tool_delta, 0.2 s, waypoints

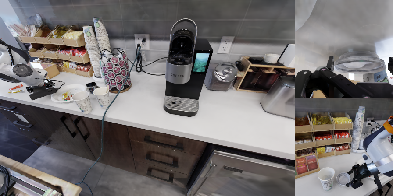R -783 479 746, -45 70 55, -78 0 -63, 88. Camera 495, -2 61 79, 100 3 0

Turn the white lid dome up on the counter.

R499500498500500500501
